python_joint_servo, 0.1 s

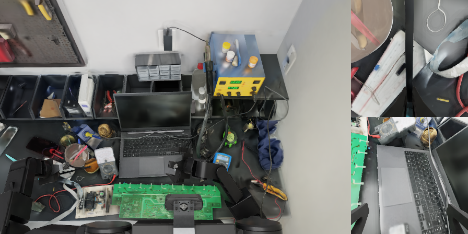R joints -15 13 30 -116 -21 45 58, 328 39 154, 36 76 -54, 91 -17 37, 96. L joints 14 -71 -22 71 -6 -71 -1, 317 563 45, 15 -12 -98, -96 -24 -12, 6. Camera -22 20 1180, 49 -1 -87, -2 -100 0
right.servo_j([-0.258, 0.229, 0.529, -2.017, -0.363, 0.793, 1.007])
right.gripper.move(0.096)
left.servo_j([0.251, -1.234, -0.381, 1.239, -0.109, -1.243, -0.016])
left.gripper.move(0.006)

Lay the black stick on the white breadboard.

right.gripper.move(0.097)
left.servo_j([0.366, -1.275, -0.546, 1.186, -0.464, -1.187, 0.406])
left.gripper.move(0.000)
